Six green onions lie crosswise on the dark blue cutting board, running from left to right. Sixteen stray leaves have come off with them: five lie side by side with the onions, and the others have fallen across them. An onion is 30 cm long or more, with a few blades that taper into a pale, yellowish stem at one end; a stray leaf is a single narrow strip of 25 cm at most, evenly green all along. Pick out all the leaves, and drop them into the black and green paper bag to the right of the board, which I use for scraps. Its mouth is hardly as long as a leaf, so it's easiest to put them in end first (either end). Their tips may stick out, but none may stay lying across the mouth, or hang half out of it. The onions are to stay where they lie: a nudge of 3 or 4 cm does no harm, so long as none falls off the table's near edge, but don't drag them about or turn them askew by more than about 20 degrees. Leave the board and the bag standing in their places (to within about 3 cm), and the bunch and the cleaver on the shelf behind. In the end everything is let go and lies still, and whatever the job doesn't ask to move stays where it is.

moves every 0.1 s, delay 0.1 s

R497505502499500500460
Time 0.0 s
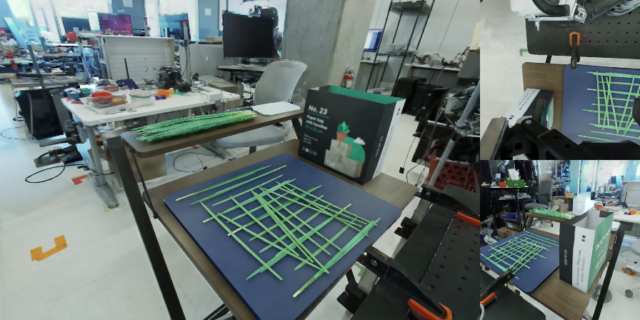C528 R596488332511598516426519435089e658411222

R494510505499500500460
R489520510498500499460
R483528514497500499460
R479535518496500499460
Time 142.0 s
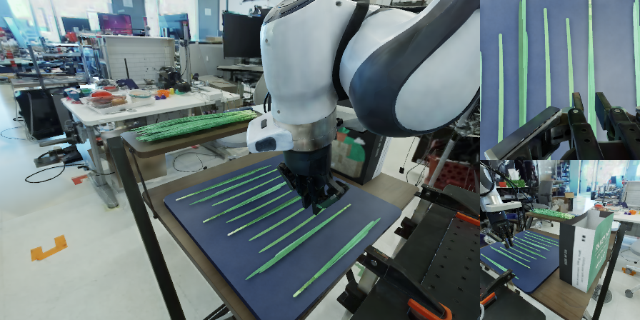C528 R539578345530593520563497422021e580422296

R496522508504499501500
R496520507504499501500
R497519507504499501500
R497519506504500501500
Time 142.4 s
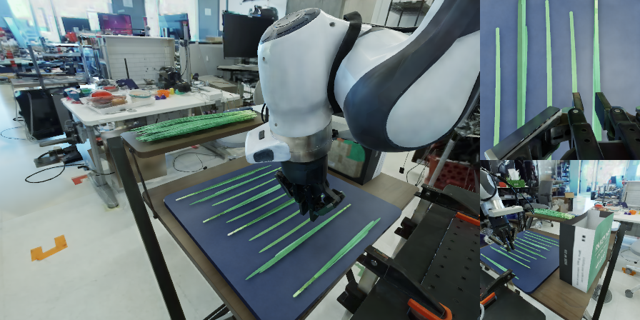C528 R538582345529593520564496423021e578425298

R497517506504500501500
R497517506504500501500
R497516506504500501500
R497516506504500501500
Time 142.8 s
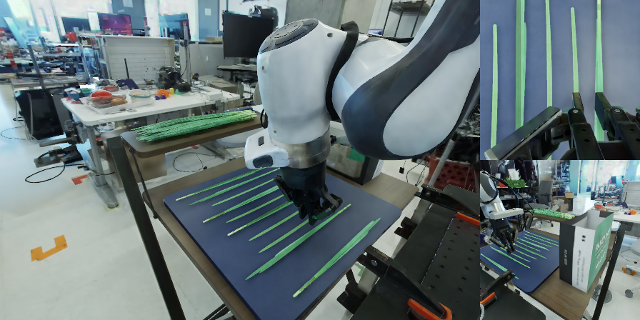C528 R538584345529594520564496423021e577427299

R497515506504500501500
R497514506504500501500
R497513506504500501500
R497511505504500501500
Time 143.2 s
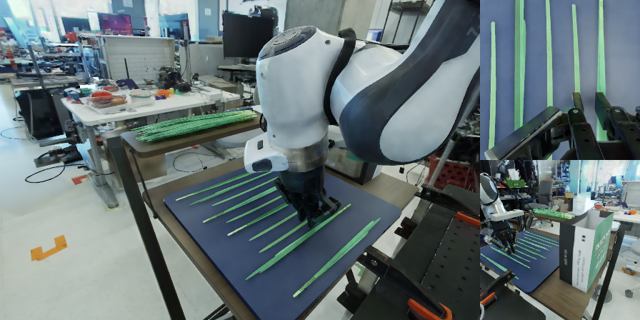C528 R538586345529594520564496423021e577428299

R498510505504500501500
R498509505504500501500
R498509505504500501500
R498508504504500501500
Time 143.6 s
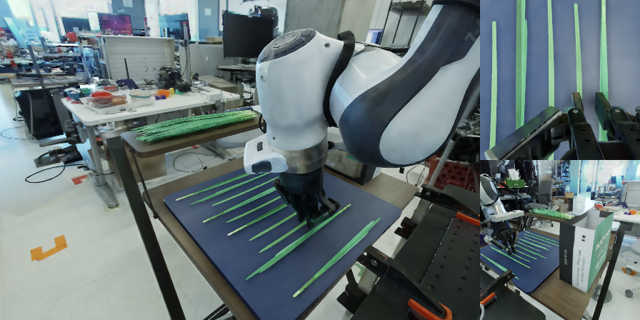C528 R538586346529593521564497423021e576429299

R499506502
R499503501
hold
hold
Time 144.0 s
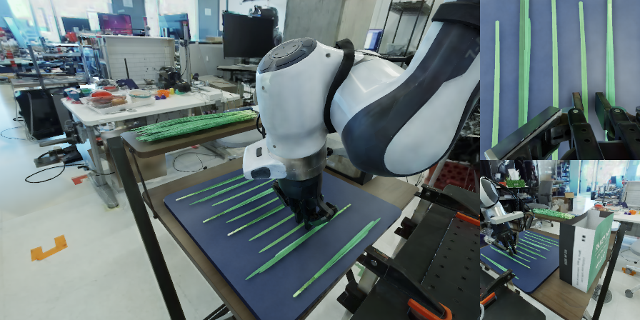C528 R537588347528593524564500423021e574430299

hold
hold
R501500500499500500479
R501500500499500500479
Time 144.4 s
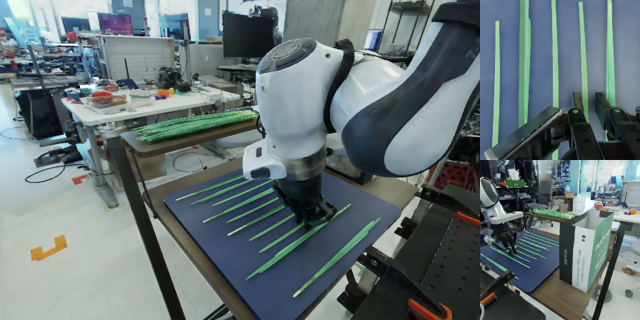C528 R537588347528593524564500423019e574430298

R501500500499500500483
R501500500499500500493
R501495500
R501491500499500500495
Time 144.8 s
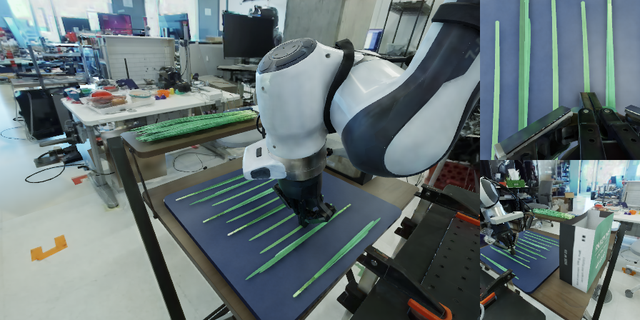C528 R538588347528593524564500423005e574430298

R502477502499501500500
R503463504500502501496
R507443510501508504496
R514427513501513506496
R523418516501519508496
